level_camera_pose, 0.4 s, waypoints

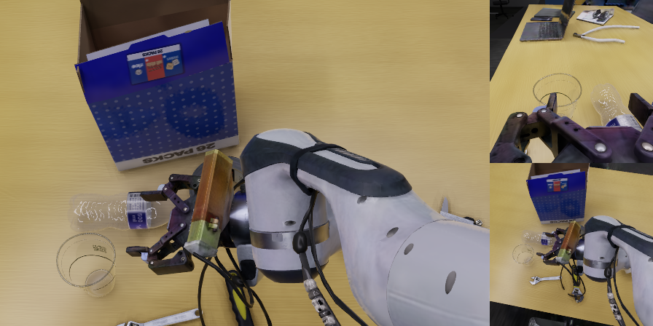R -165 844 389, -93 33 14, 14 0 99, 88. Camera 1001, 0 86 51, 100 0 0
R459711347407533514514500599088

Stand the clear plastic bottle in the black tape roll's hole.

R474721369429571497496500600088
